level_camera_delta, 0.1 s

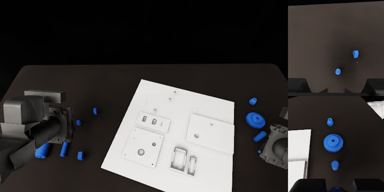R 360 512 175, 28 71 65, 92 0 -39, 9. L -248 509 240, 5 70 72, 100 0 -8, 33. Camera 559, 0 80 59, 100 1 0

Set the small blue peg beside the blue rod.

R497515495498499501491 L503498510502502500499
